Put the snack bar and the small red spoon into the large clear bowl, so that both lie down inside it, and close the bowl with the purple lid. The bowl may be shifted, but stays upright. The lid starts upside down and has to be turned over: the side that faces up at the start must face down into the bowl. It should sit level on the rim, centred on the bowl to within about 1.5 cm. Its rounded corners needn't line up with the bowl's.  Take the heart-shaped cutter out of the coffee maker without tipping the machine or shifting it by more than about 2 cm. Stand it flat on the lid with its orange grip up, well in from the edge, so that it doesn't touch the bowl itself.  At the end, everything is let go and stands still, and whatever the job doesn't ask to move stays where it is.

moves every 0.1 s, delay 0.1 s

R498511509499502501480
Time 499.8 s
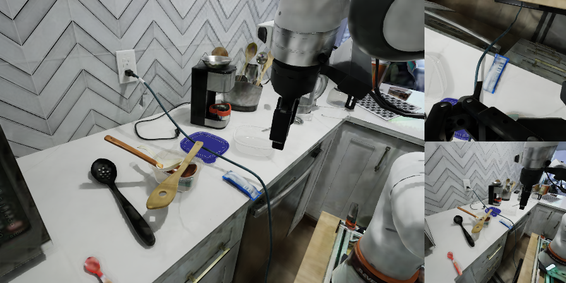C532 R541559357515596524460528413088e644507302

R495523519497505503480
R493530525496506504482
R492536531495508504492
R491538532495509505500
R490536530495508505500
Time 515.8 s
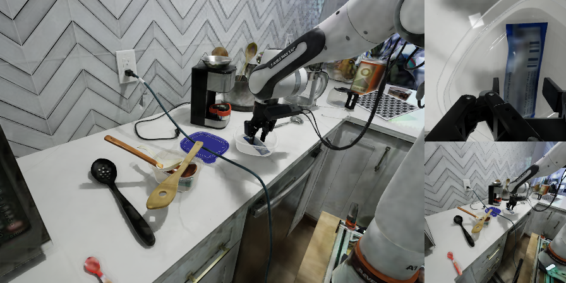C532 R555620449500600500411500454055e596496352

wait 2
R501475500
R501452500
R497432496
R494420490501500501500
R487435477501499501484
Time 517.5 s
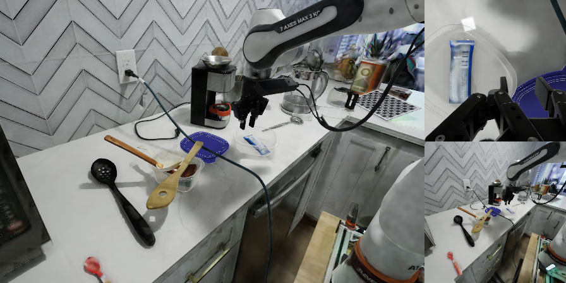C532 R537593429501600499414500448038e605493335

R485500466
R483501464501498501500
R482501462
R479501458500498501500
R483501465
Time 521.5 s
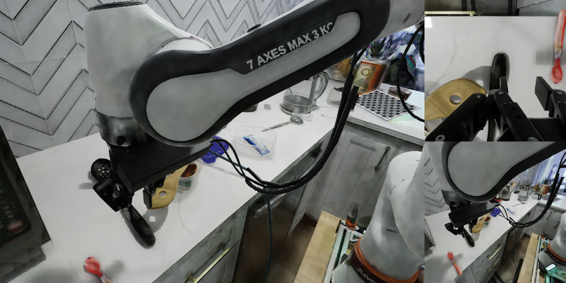C532 R469593331499600500430500428038e586496331

R475504472
R476513472500498499500
R476521474500497499500
R476527473500497499500
R479523478
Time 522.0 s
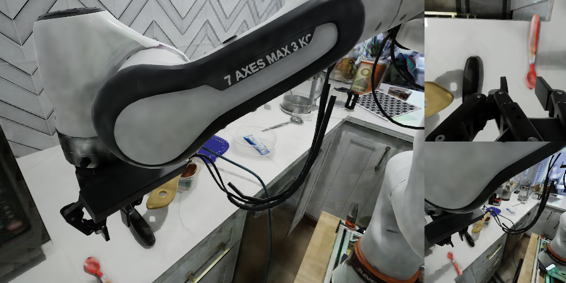C532 R462597321500600501433501426038e578499333

R483525486499498501500
R487525493
R490525497
R492523498500499502500
R494521498
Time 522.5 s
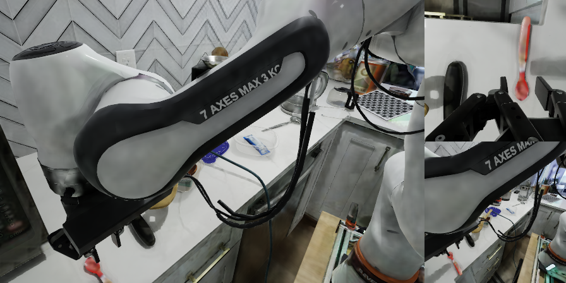C532 R458605318502600500435501424038e571502335

R496518497
R497516497
R497515498500499503500
R498515498
R499515499
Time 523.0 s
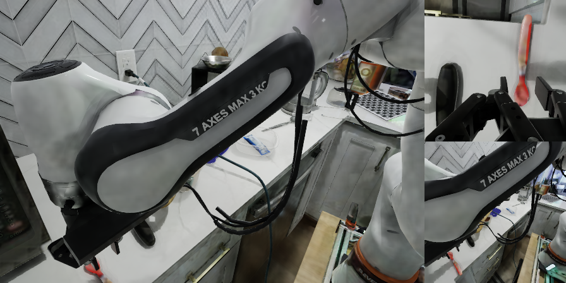C532 R458609318502600500435501424038e569503336

R499513499
R499510499
R499507499
R499506499
R499505499
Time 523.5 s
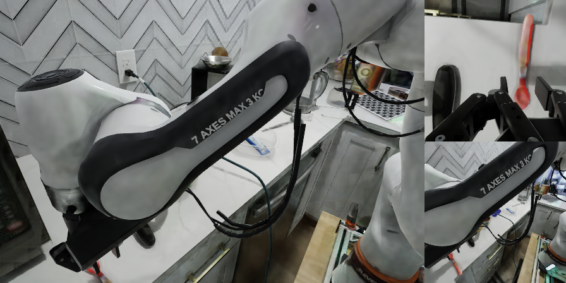C532 R457611317501600500436501423038e568503336

R500505500
R501503501
hold
R501499501
R501498501
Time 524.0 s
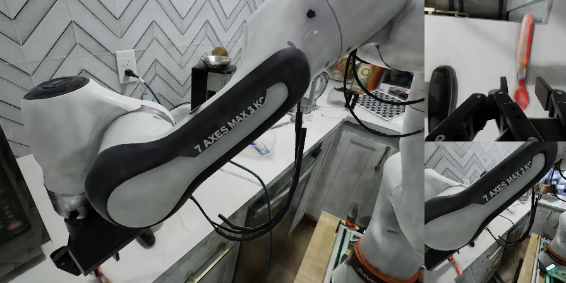C532 R457613317500600500436500423038e568503336

R501497501
R501497501
R501498501
hold
hold
hold
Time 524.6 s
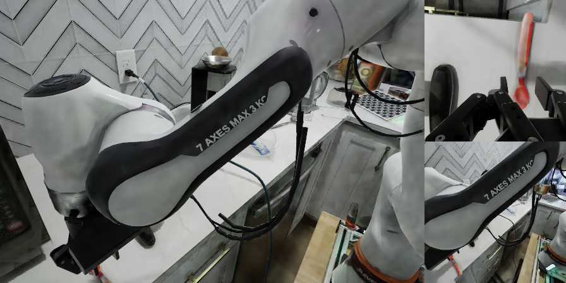C532 R457613317499600500436500424038e568503336

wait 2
R500508495
R500514491500501499500
R500518488
R497516489
R495517492
R494517496
R494517498
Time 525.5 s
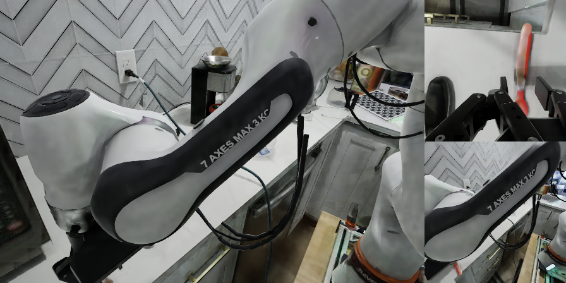C532 R459617315500600501435501424038e567504335

R494514498
R494513497
R494513497
R494514497
R494515497
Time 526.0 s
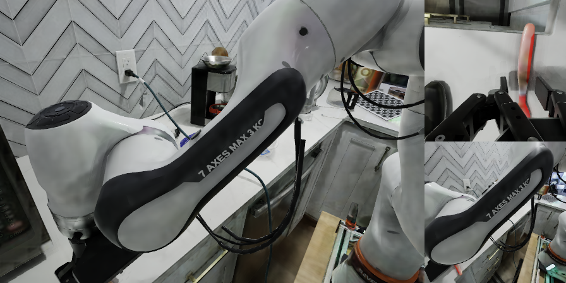C532 R459620315501600501435501424038e566505336

R494512498
R494509498
R494506498
R494505497
R494505497499501500461
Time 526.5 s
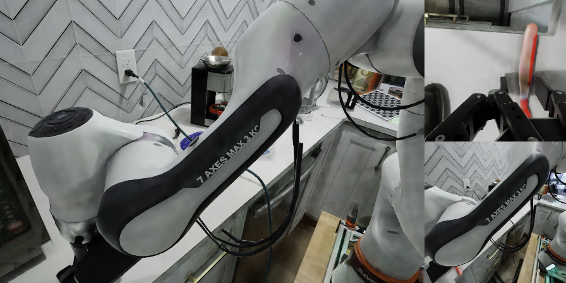C532 R459622315500600501435501424038e565505336

R495505497499501500461
R495503498499500500464
R495501499499500500474
R496499500500500500483
R498499500500500500487
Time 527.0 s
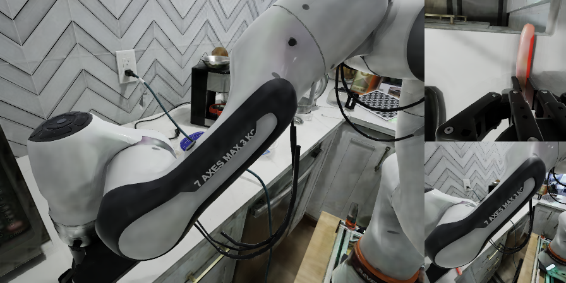C532 R458623314500600500434500424013e564506336

R499499500500500500487
R500499500500500500487
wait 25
R501477500
R501454500
R502433502
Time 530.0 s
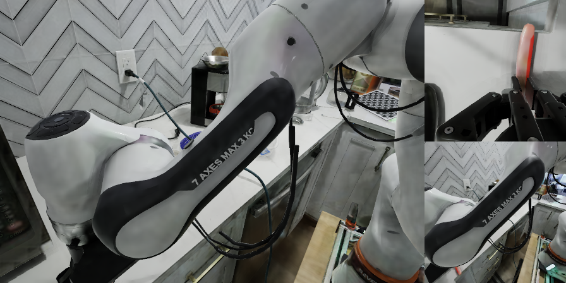C532 R457620315500600501434501425013e566505336

R503420502
R513429517498501500490
R523444532498502500490
R529469542498502500490
R531488546498502500490
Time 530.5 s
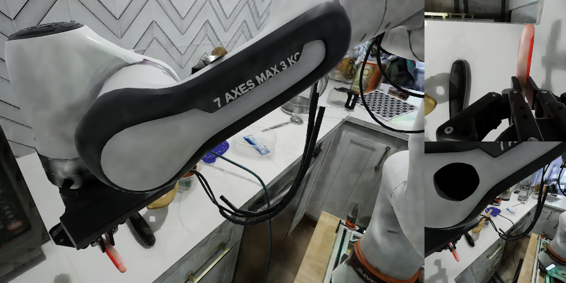C532 R461595321500600502432501427013e577499333

R533500545498502500490
R525504530
R524504529498501501490
R523503529498502502490
R525503535498502502490
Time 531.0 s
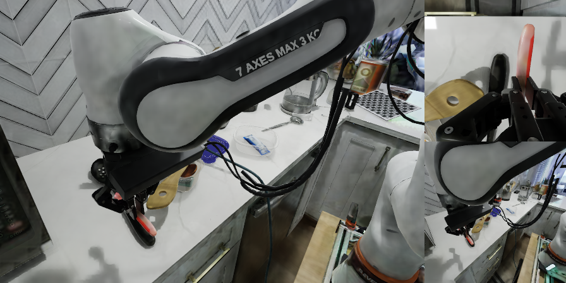C532 R471595335503600502430503429013e586496332

R518502528498501503490
R519502530498501503490
R520502531498501504490
R523502536498502504490
R517502529499501504490
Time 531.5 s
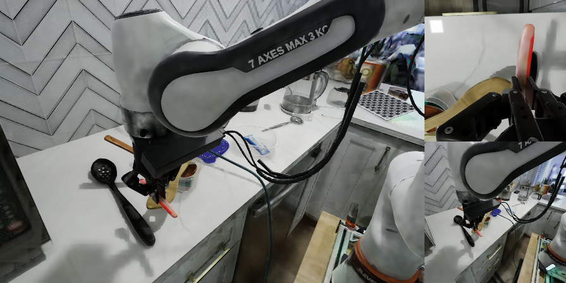C532 R480595347504600501427503431013e592494330

R517502530499502504490
R518502531499502504490
R521503536499502504490
R516502528499501504490
R517502530499501504490
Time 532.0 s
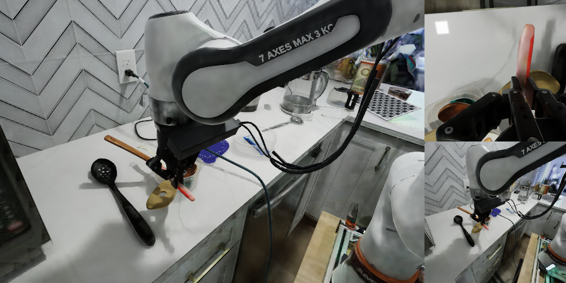C532 R488595358504600501425504434013e597494329

R518502531499501504490
R521502536499502504490
R515502529499501504490
R516502530499501504490
R516503531499501504490
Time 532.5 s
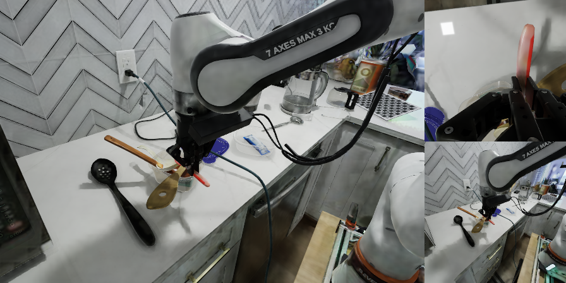C532 R497596370504600501423503437013e602493328

R520503537499502504490
R514503529499501504490
R515502531500501504490
R516502532500501504490
R520502538500502504490
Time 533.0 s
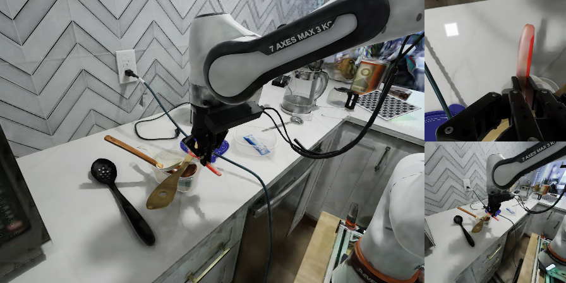C532 R505596381504600500421503439013e604493328

R515502531500501504490
R516502533501501504490
R517503535501501504490
R520503539501501503490
R516503533501501503490
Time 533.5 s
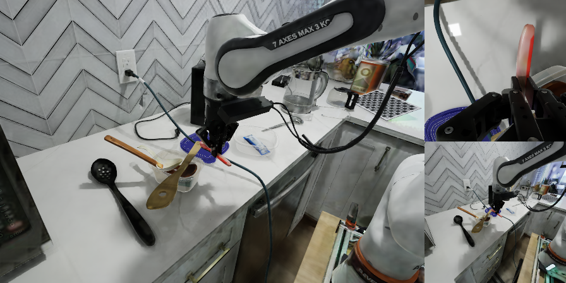C532 R513596393503600499418501442013e606493329

R517502535502501503490
R518503537502501502490
R521503542502501502490
R516503535502500502490
R517504537503500502490
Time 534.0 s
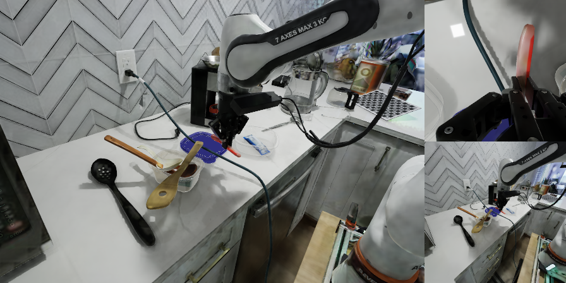C532 R521596404502600498416500445013e607493330

R517504540503500502490
R520505545503501501490
R515505538
R515506540502501501490
R515505543
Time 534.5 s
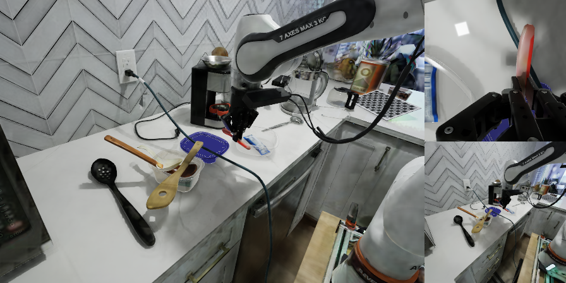C532 R529596414501600498414500448013e607493331

R518504550502501501490
R513503543
R514503545
R514504546502500500490
R516504549503501500490
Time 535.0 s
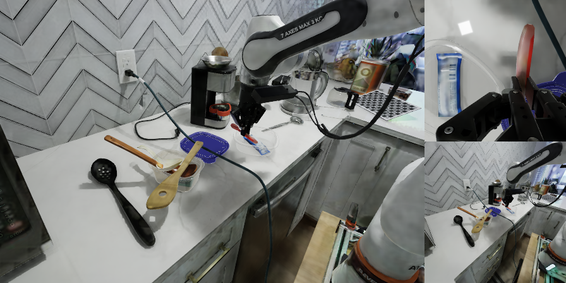C532 R537597425500600498413499451013e606493335

R513504543
R512504541
R509504537502500500490
R508503535
R507503533
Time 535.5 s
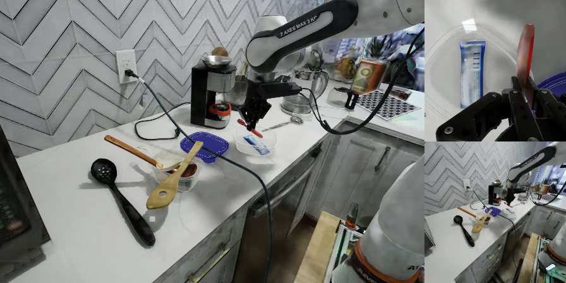C532 R543597435500600498412499453013e604493339

R506503529
R504503526
R503503524502499500490
R503503523
R503503523
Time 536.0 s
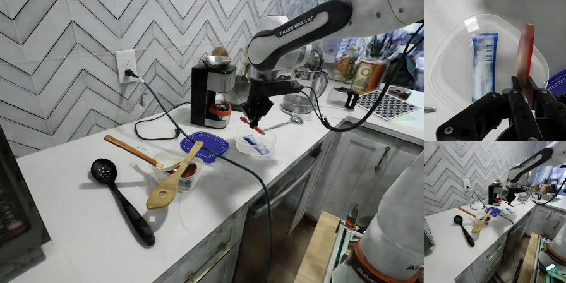C532 R546597440500600498411499454013e603494341

R504503523502500500490
R502503520
R501503518
R499503516
R498502515
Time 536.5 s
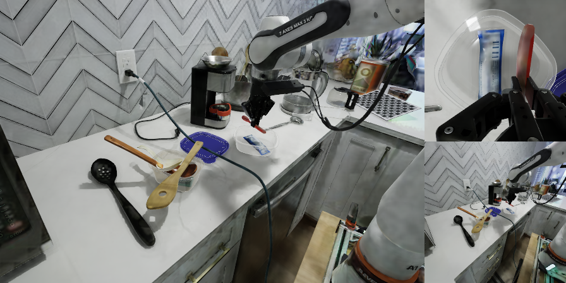C532 R547597442500600498411500455013e602494342

R498502514
R498502514
R499503513
R499503510
R499502505
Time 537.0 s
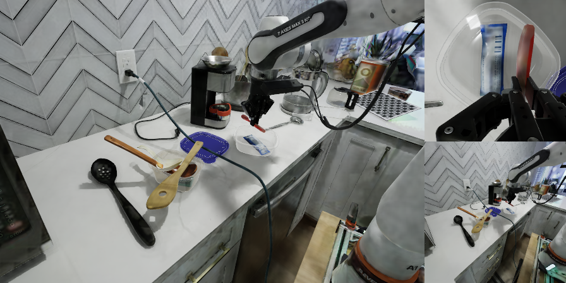C532 R547598445500600500411500454013e601494343

R499501502
hold
R499498498
R500498498
R500499498
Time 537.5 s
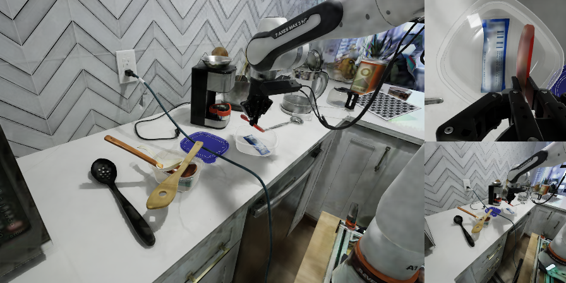C532 R547598446500600500411500454013e600494345

R501499498
R501499498
R501499498
R501499498
R501499498
R501499498
R501499498
R501500498
R501500498
R501501497
R501501497
R502513497499499500490
R502525496
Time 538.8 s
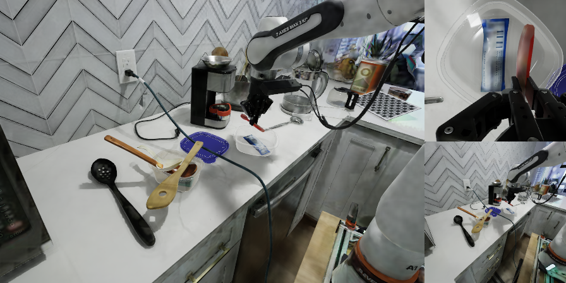C532 R547598446500600500411500454013e600494344

R501533497
R500536500500498500490
R498529503
R497526504
R496522505
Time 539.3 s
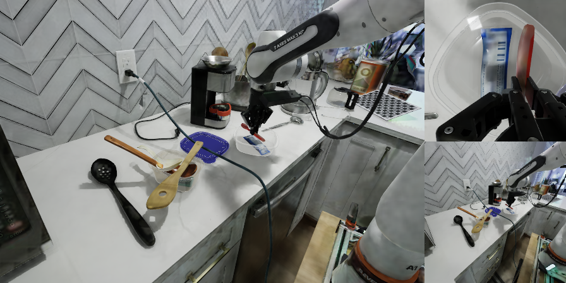C532 R548608443501600499412501453013e599495346

R496520505
R496516505
R496514505
R496513505
R496514505
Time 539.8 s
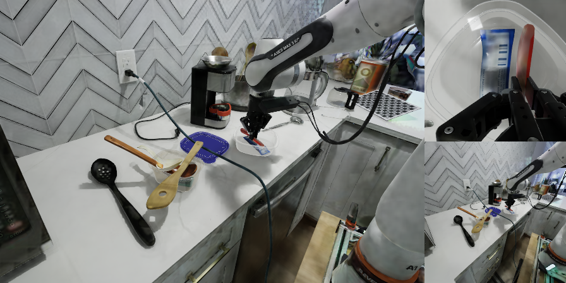C532 R549613444502600499412501453013e598495348

R496515505
R496515505
R495513505
R495510505
R495507505
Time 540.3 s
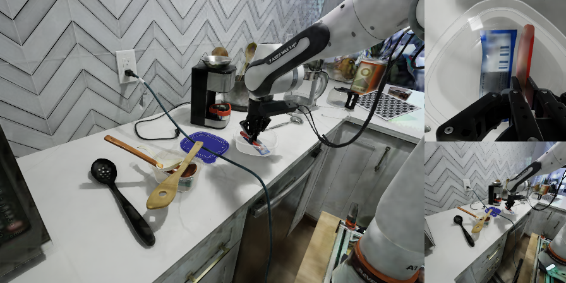C532 R549616444502600500412502453013e597496349

R495506504500499502514
R495505504500499502510
R496505503500500502510
R497504503
R498502502
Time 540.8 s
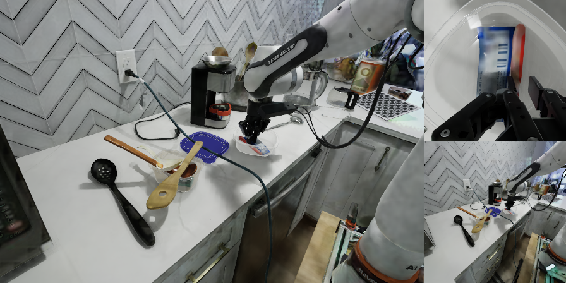C532 R548617444500600500412500452023e596496350

hold
hold
R500498501
R500498501
R500498501
R500498501
R500498501
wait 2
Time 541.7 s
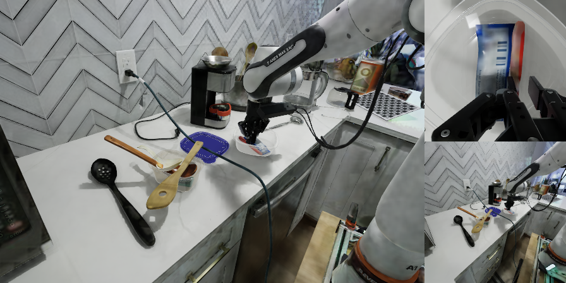C532 R547617445500600500412500452023e596496350

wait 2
R500477499
R500454499
R491442497499506499540
R484438495500513499540
R475456493500520499540
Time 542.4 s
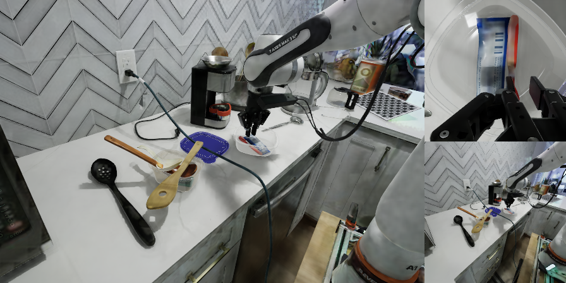C532 R545605446499600500410499456034e597495348

R468476491500525498540
R465492492499527497537
R464501493499528497528
R463503496499528497519
R463504498499529497510
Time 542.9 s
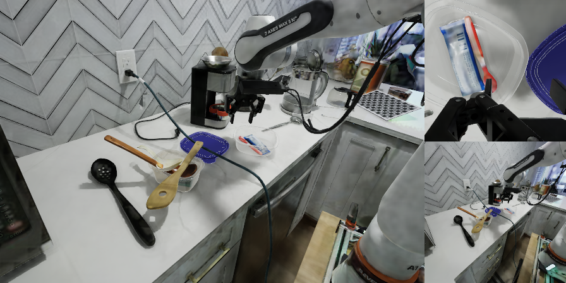C532 R532598444497600501401498485078e596495347

R463503499498529497500
R463503499498529497500
R463502499498529497500
R462502498499529497500
R462503498499529497500
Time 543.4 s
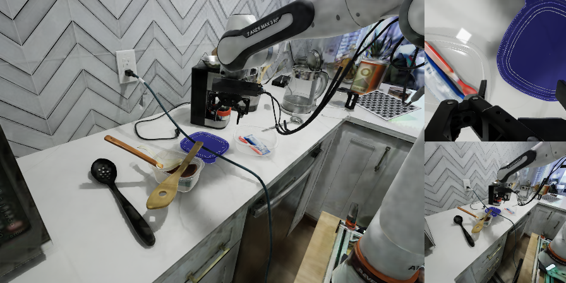C532 R518598443498600501402498520080e590497351

R463503498499529497500
R467507498499529497500
R471511499499529497500
R479518500499529497500
R486522500499526497500
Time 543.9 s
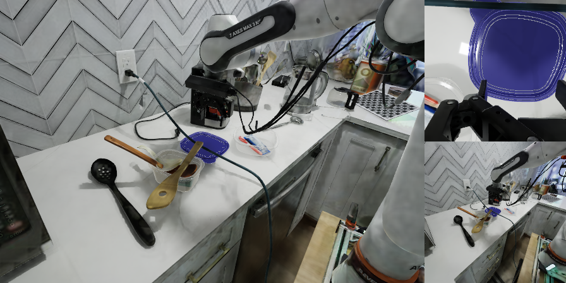C532 R506600442498600500414498552080e584500355

R492521501499522497500
R495519501500518498500
R496516502501514499500
R496514502501512499500
R497513501501511499500
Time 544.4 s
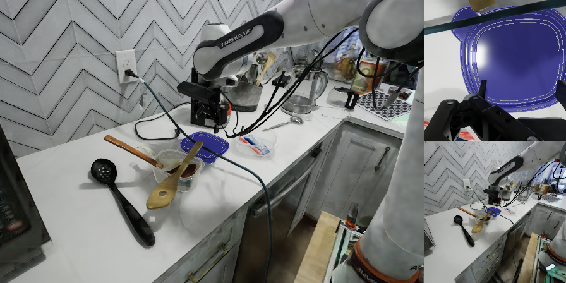C532 R505606442500600499426501567080e581502357

R498513501501510499500
R498513501501510499500
R498513500501509500500
R498511500501507500500
R498508499501505500500
